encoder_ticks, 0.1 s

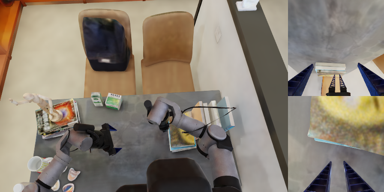R joints -70 -22 55 -74 -52 99 46, 409 -74 99, 6 -22 -97, -97 -22 -1, 29. L joints -17 65 -20 -112 85 65 -43, 335 189 126, 13 -49 -86, 97 25 0, 103. Camera 80 57 1268, 41 -2 -91, -6 -100 0
1251,1796,2669,1203,1452,3173,2576,29,1850,2784,1819,778,3019,2784,1557,103

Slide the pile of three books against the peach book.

1256,1858,2690,1338,1487,3127,2613,30,1850,2784,1819,778,3019,2784,1557,103
